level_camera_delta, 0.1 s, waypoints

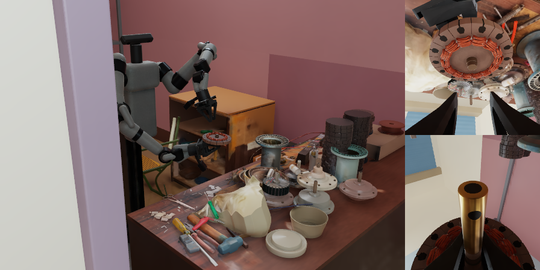R 69 663 1666, 97 -20 -13, 14 1 99, 15. L 41 535 1680, 34 92 -16, 46 -1 89, 33. Camera 871, 0 34 94, 100 0 0

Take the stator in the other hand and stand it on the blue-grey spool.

R503495501501500498485 L500499499499500500501
